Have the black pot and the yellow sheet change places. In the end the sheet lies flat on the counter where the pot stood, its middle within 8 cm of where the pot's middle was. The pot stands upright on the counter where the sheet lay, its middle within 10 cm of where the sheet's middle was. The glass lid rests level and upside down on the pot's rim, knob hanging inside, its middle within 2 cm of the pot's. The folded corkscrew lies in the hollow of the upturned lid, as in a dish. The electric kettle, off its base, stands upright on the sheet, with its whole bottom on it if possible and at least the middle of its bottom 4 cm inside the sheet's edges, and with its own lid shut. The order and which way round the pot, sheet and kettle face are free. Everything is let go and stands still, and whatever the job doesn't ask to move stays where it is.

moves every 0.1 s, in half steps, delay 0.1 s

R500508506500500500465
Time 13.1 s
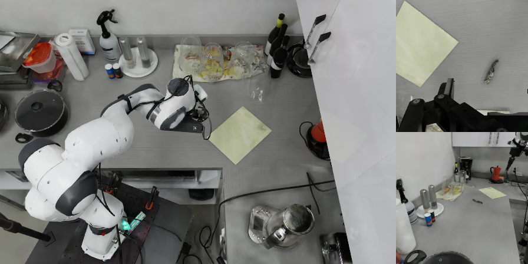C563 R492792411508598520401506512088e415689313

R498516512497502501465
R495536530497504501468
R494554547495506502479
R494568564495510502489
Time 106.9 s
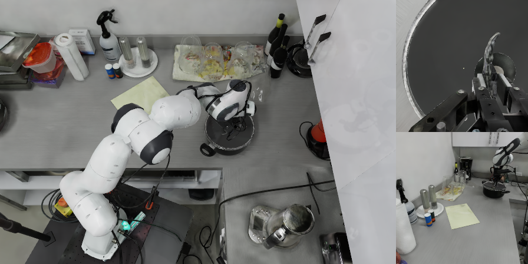C563 R541842427502600497436503577019e458723360

R493500512505500504490
R494500511506500502490
R494502511506500502490
R494500511508500503490
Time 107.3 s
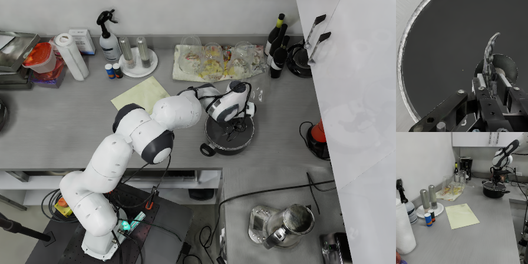C563 R541844428502600497435503576019e458725361

R493498508507500505490
R493494508505500504490
R491494507505500504490
R491494507505500504526
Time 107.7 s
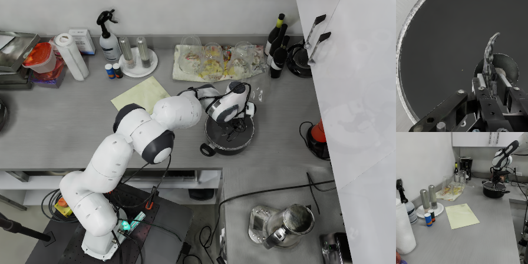C563 R541845428502600497435503576019e458725361

R491494507505500504526
R491494507505500504526
R493494508505500504516
R494492506505500504506
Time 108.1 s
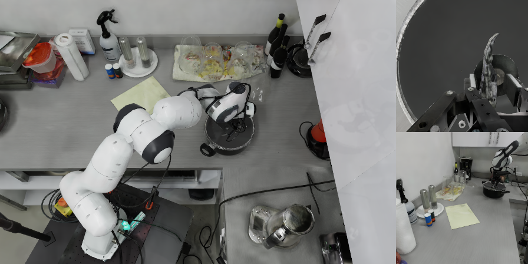C563 R540846428501600498435503576042e458725361

R497492503
R497492501
R496494499
R497494497
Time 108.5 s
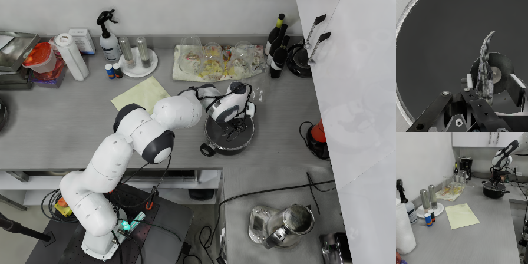C563 R540845429500600500435500576045e458725361

R497496497
R497496497
R497496497
R497496497
R497496497
R495496496
R495498496
R495500496
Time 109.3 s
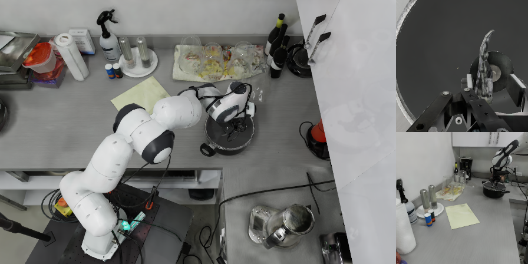C563 R540845430500600500435500576045e458725361

R495500496
R495500496
R497500497
R497500497
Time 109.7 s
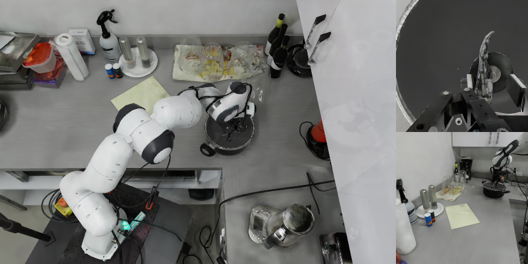C563 R540845429500600500435500576045e458725361

hold
hold
hold
hold
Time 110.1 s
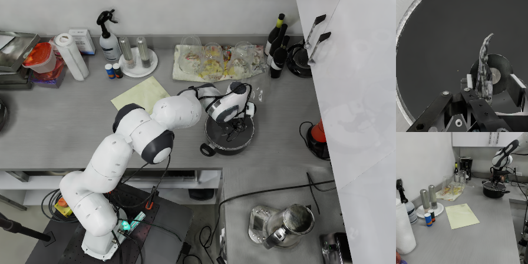C563 R540845429500600499435500576045e458724361

hold
R500488500
R499476502
R489456507
R477440511
R453438523500500500460
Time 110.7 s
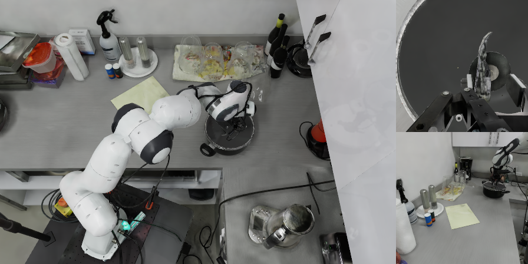C563 R540841429500600500435500576045e457723360

R431442532500500500460
R434460529498502499460
R426476533498504499470
R422488533498504499480
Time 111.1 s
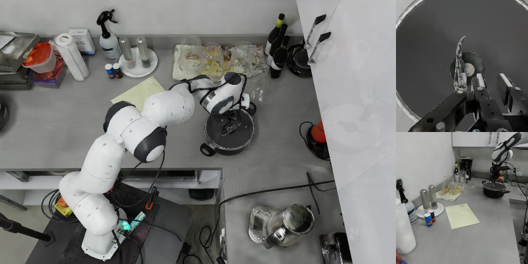C563 R532833434499600501434499575016e452717359

R427496531498504499490
R423498536
R422500538499504496500
R429500538499504496500
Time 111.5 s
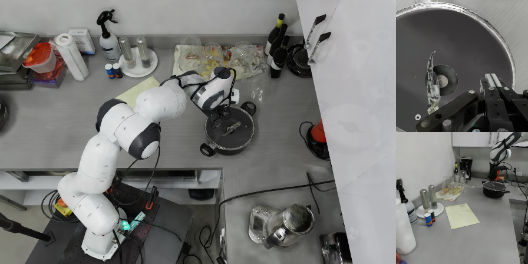C563 R520832439497600500434499575000e448714360

R428500540500504494500
R427502542500504494500
R434502540501504492500
R432506541501504492500
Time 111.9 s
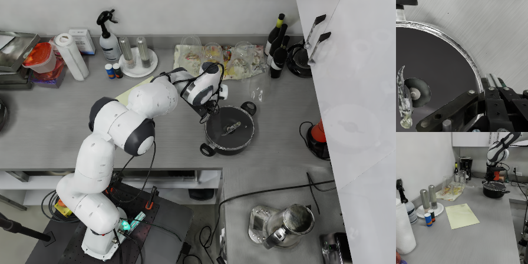C563 R507832444496600499434498575000e443712361

R431510543501504492500
R439510539499504491500
R438516541499502491500
R436520543499502491500
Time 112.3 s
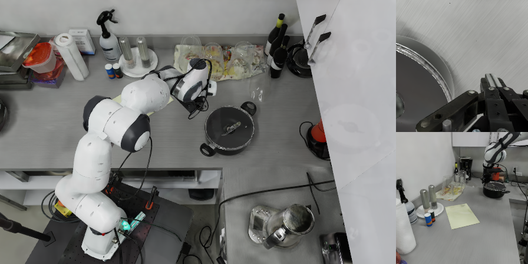C563 R495833450496600499435498576000e439711363

R443520541501502492500
R439524544501504492500
R437526545501504492500
R443526545501504492500
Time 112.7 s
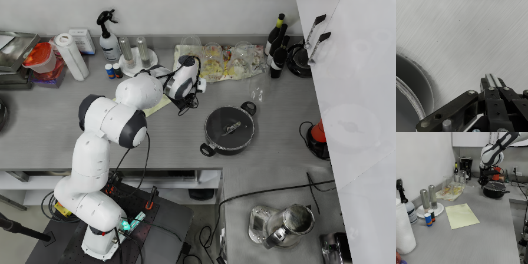C563 R484836455496600499435498576000e436711365

R440530548501502492500
R439534552501502492500
R445536552501502492500
R442540555503502492500
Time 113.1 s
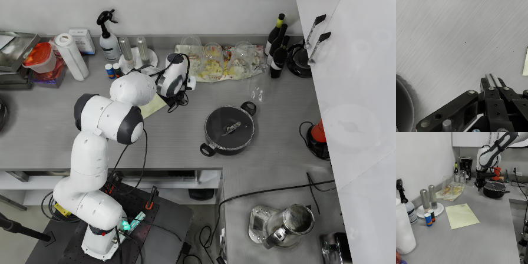C563 R472838459496600498435499576000e433711367

R439540557503502492500
R444538554503504492500e475528540
R441538557503504492500e472532543
R438538560503504492500
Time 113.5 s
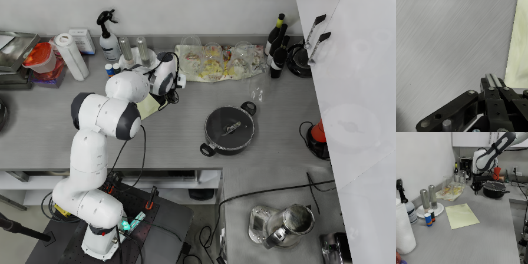C563 R461842464497600499434499575000e430713370

R443536562503504492500
R442538566503504492500
R441540568503504492500
R448538566503504492500
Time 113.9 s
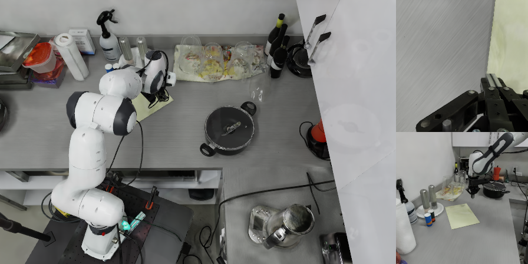C563 R450845469497600498434499575000e425715374

R443540569503504492500
R441542570503504492500
R446540568503504492500
R443544569503502492500
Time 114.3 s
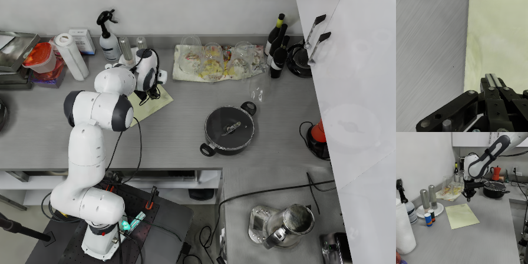C563 R438849475497600498435500576000e422718378

R441546570503502492500
R451544565503502492500
R457550561503502492500
R468554554502504494500
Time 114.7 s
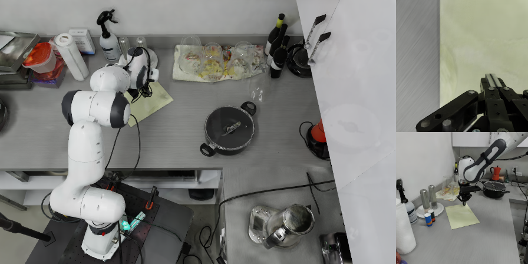C563 R428853480497600498434499575000e418723382

R476554549502504494500
R489546543502504494500
R495544538503502492500
R500542536505502493500
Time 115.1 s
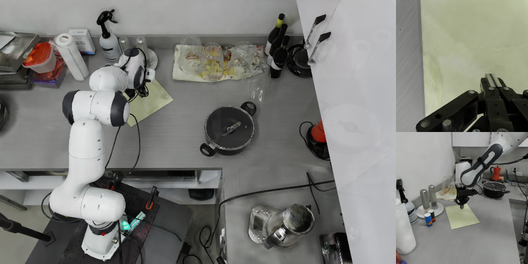C563 R424858483497600498435500576000e416727385

R501542532505502493500
R502540530505502493500
R502538530505502493500
R502538530505502493500
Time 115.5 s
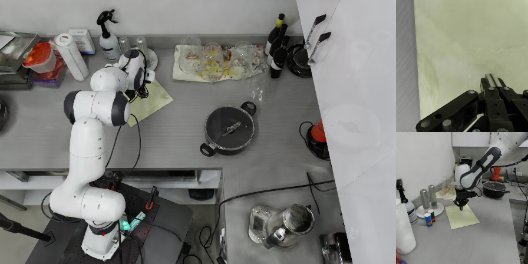C563 R423861483497600498435500576000e416729386

R502538529503502492500
R502534529503502492500
R502528529505502493500
R505524527505502493500
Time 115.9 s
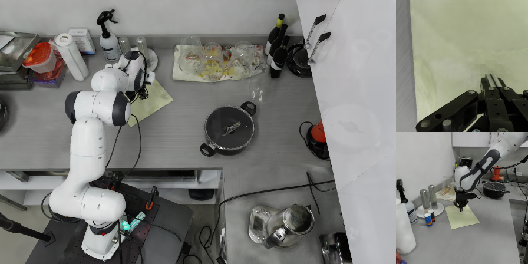C563 R423864484497600498434500576000e416731387

R505520527505502493500
R506518525505502493500
R506518525503502492500
R503518522502502494500
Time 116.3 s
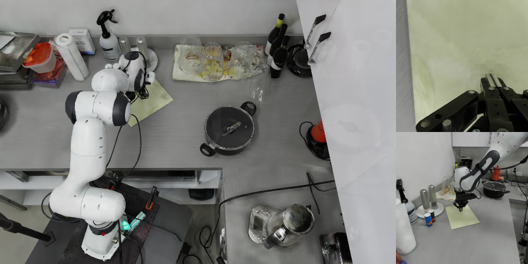C563 R423865485498600499435500576000e416732388

R503514516
R502508511
R505502504
R504498499
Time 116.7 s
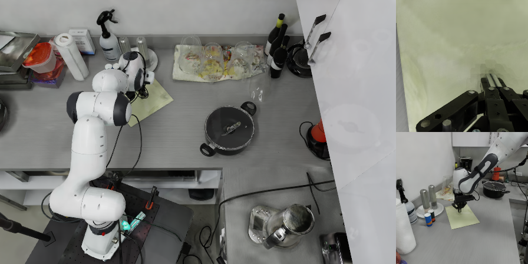C563 R423867487500600499435501576000e416735389

R501494496
R499496496
R498496495
R498496495
R499496496
R500496494
R500496494
R500496494
R499496496
R499496496
R499496496
R499496496
R500496494
R498498493
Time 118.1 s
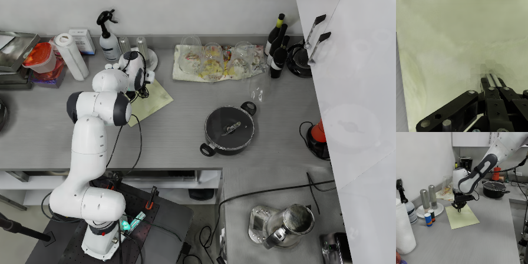C563 R424867488501600500435501576000e416735390

R498498493
R499500496
hold
hold
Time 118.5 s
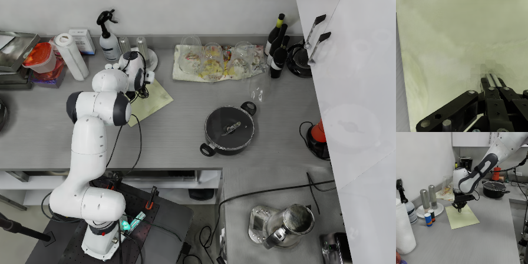C563 R423867487501600500435501576000e416735389

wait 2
R500508500
R500518500
R499522502
R501524504
R497524503
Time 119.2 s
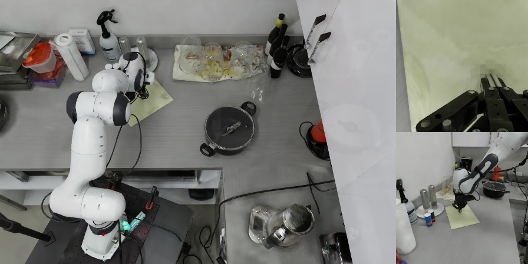C563 R423867486501600499435501576000e416735389

R494522500
R486522493
R477520487
R463518478
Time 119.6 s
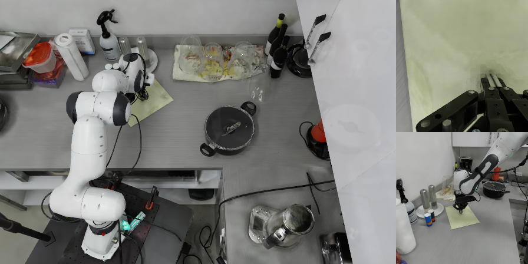C563 R423869484500600498435502576000e415734389

R453514466
R439514452
R429514442
R420512439
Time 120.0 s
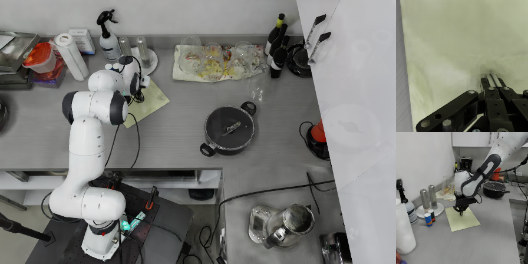C563 R416869481500600498435501576000e413731388

R414512437
R439516452
R437514456
R434512459
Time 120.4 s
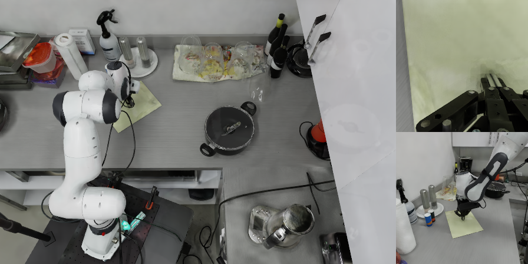C563 R405869473500600498435502576000e408727385

R449512471
R438512471
R429512472
R444512480
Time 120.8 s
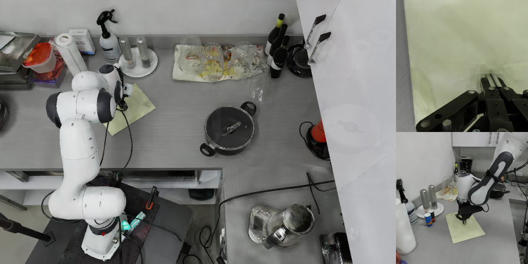C563 R397869468500600498435502576000e404724384

R433512480
R427514480
R442514485
R433510486
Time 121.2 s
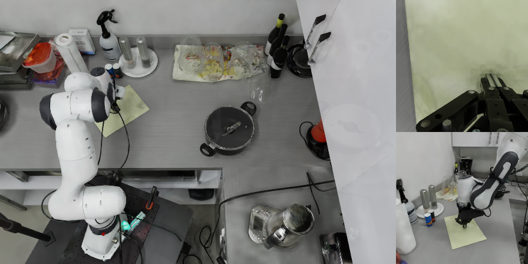C563 R387869464500600498435502576000e400723382

R425512483
R440512489
R429512489
R423516489
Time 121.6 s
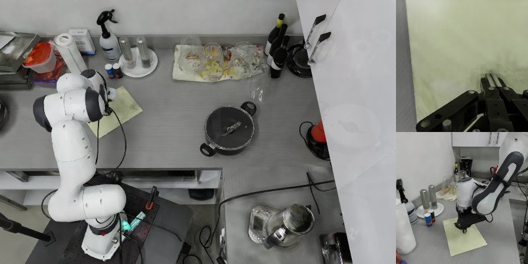C563 R377869461501600498435502576000e396722381

R438516495
R428518493
R422524493
R437526496
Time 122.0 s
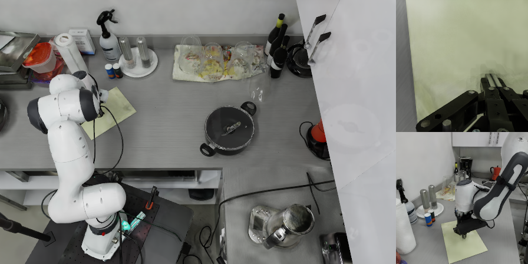C563 R368869459501600498435502576000e391722380

R427524497
R420526498
R435528502
R425528502
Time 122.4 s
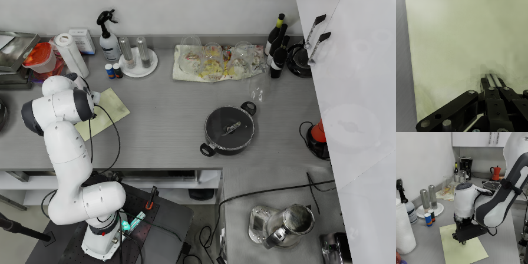C563 R358869456501600498435502576000e387722379

R416530503
R431532509e458536510
R418534509e454540511
R413530507
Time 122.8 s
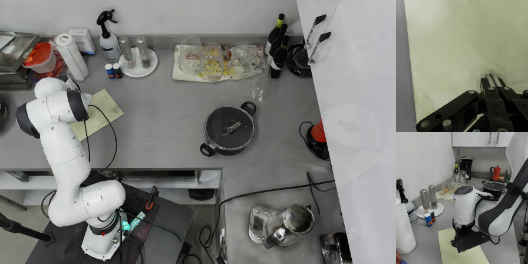C563 R349869453501600499435502576000e383722378

R429530508
R420530505
R414534503
R430536506
